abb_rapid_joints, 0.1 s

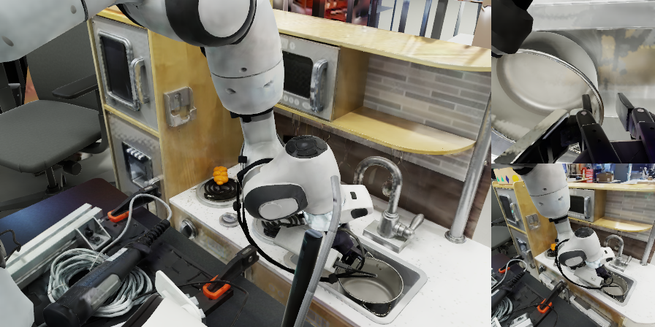R joints -5 69 -1 -98 37 189 -44, 628 -137 -20, 32 -13 -94, 0 99 -14, 31. Camera -10 -490 650, 60 62 -51, 72 -70 0
MoveAbsJ [-4.8,69.4,-1.0,-98.4,37.2,189.0,-44.2], vmax, fine, tool0;
g_MoveTo 31.1;

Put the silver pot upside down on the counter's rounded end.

MoveAbsJ [-4.9,69.5,-1.0,-98.2,37.4,189.2,-43.9], vmax, fine, tool0;
